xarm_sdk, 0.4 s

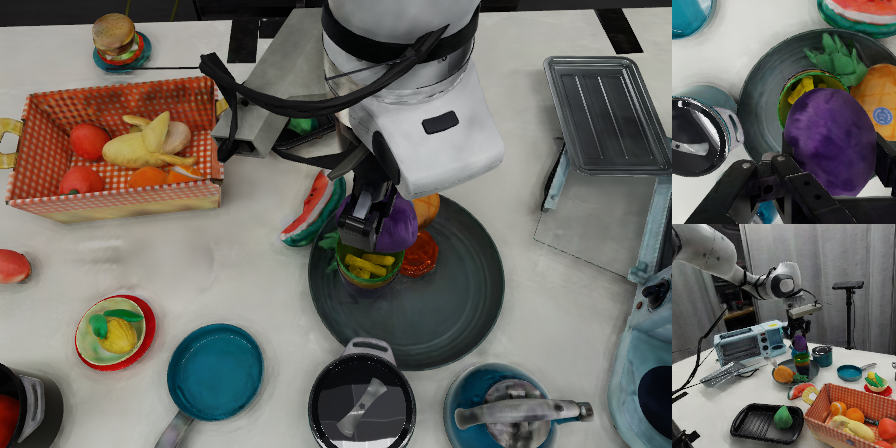R 733 -4 196, 2 1 -100, -93 38 -2, 57. Camera 954 -43 617, -45 0 -89, 0 100 -1
arm.set_servo_cartesian([733.2, -4.3, 196.0, -179.0, 1.2, -112.2])
arm.set_gripper_position(553)

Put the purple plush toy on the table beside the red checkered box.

arm.set_servo_cartesian([731.0, -6.4, 197.7, -180.0, 0.1, -112.2])
arm.set_gripper_position(164)
